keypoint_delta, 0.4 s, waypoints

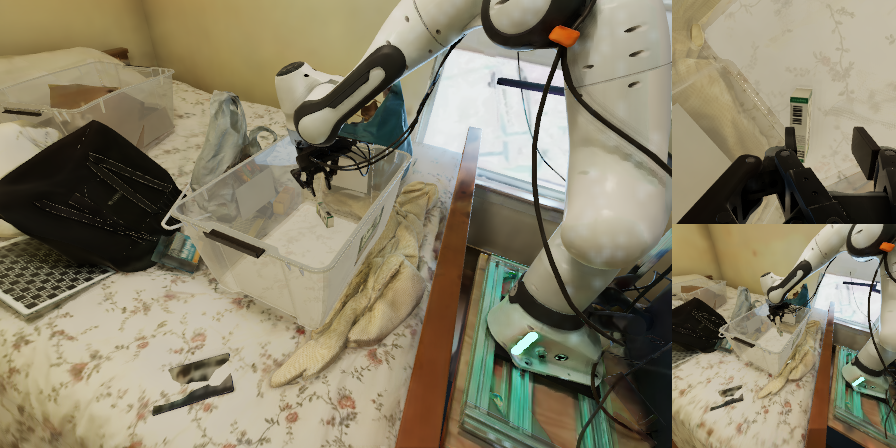R -11 516 804, 22 97 13, -87 26 -41, 45. Camera 679, 4 62 78, 100 -7 0

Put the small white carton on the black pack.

R518604554496506494487501489
